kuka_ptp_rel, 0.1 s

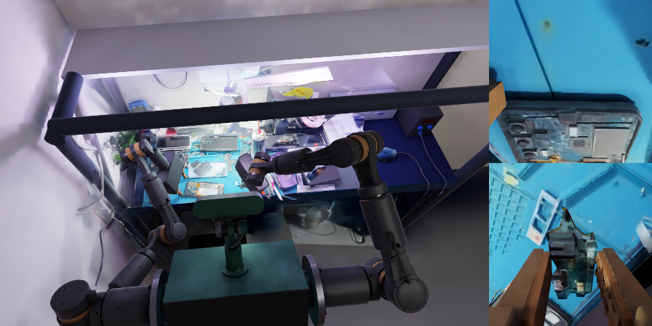R joints 64 102 126 86 131 -28 -52, 443 -57 63, 22 19 -96, -84 -46 -28, 18. L joints -7 115 57 75 33 -128 119, 486 202 18, -5 -26 -97, 98 -21 1, 72. Camera -122 -24 1111, 53 -3 -85, -9 -100 -2

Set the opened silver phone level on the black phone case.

R: GRIP(13.8)
L: PTP_REL {A1 0.13, A2 0.16, A3 0.05, A4 0.29, A5 0.04, A6 -0.04, A7 -0.19}
